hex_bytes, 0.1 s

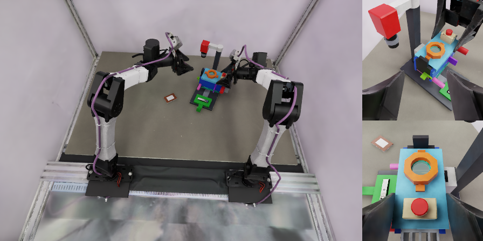R 214 731 666, -88 30 37, 39 -1 92, 73. L 47 654 681, 96 8 28, 29 -4 -96, 65. Camera 869, 1 87 49, 100 -2 0

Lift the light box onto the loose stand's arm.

7F18017EB81180783605D800800800800800800452
